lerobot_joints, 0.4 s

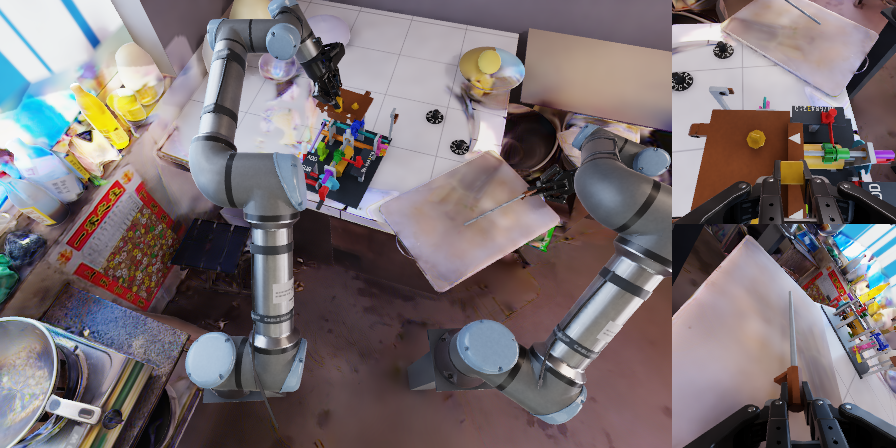R joints -128 -140 -69 -113 135 -204, 491 -626 67, 1 90 -44, 61 35 72, 17. L joints -95 -139 -33 -110 63 115, 733 -8 249, -23 -44 -87, -89 46 0, 21. Camera -122 18 1068, 47 0 -89, -4 -100 -2
{"right_j1.pos": -128.2, "right_j2.pos": -139.6, "right_j3.pos": -69.2, "right_j4.pos": -112.5, "right_j5.pos": 135.2, "right_j6.pos": -203.6, "right_grip.pos": 20, "left_j1.pos": -94.7, "left_j2.pos": -139.5, "left_j3.pos": -33.0, "left_j4.pos": -110.1, "left_j5.pos": 63.0, "left_j6.pos": 115.3, "left_grip.pos": 24}

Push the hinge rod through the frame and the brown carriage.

{"right_j1.pos": -128.2, "right_j2.pos": -139.2, "right_j3.pos": -68.8, "right_j4.pos": -113.1, "right_j5.pos": 135.2, "right_j6.pos": -203.6, "right_grip.pos": 0, "left_j1.pos": -94.7, "left_j2.pos": -139.5, "left_j3.pos": -33.0, "left_j4.pos": -110.1, "left_j5.pos": 63.0, "left_j6.pos": 115.3, "left_grip.pos": 0}
